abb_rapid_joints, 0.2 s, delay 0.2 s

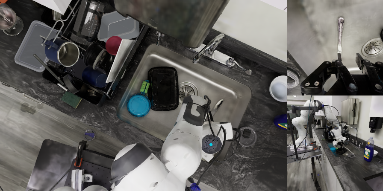R joints -41 40 7 -122 58 179 -75, 457 -374 -3, 30 -11 -95, 36 93 1, 39. Camera 307 -116 1304, 14 4 -99, 28 -96 0
MoveAbsJ [-40.7,39.8,6.7,-122.5,58.3,179.2,-74.8], vmax, fine, tool0;
g_MoveTo 39.1;

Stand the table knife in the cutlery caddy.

MoveAbsJ [-48.9,51.9,15.4,-114.0,58.8,186.8,-81.3], vmax, fine, tool0;
g_MoveTo 39.3;
